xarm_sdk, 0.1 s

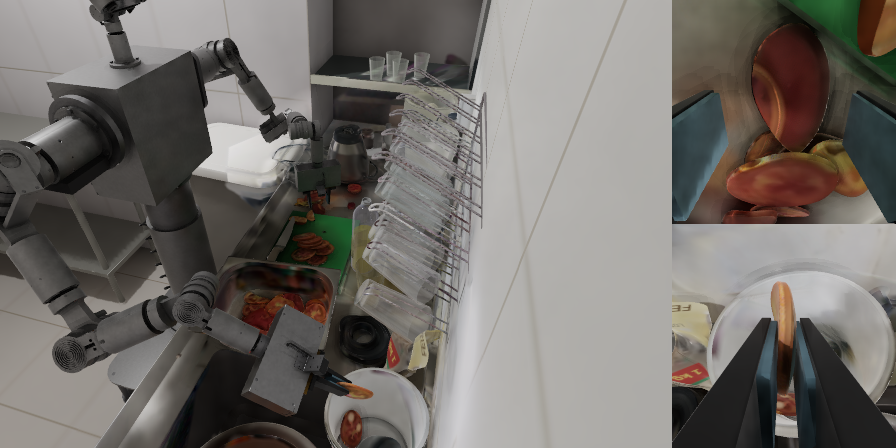R 634 -438 238, 85 8 -53, -2 -98 -17, 7. L 346 335 42, 0 1 -100, -84 -54 0, 59. Camera 726 -793 888, -21 75 -63, 96 27 0
right.set_servo_cartesian([633.5, -438.3, 238.0, -161.8, -56.2, -16.4])
right.set_gripper_position(70)
left.set_servo_cartesian([345.6, 334.6, 42.3, -179.9, 0.4, -57.2])
left.set_gripper_position(614)

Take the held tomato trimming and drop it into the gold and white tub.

right.set_servo_cartesian([637.4, -440.5, 230.5, -161.9, -56.0, -16.8])
right.set_gripper_position(0)
left.set_servo_cartesian([345.3, 334.9, 36.3, -179.5, 0.0, -56.7])
left.set_gripper_position(612)
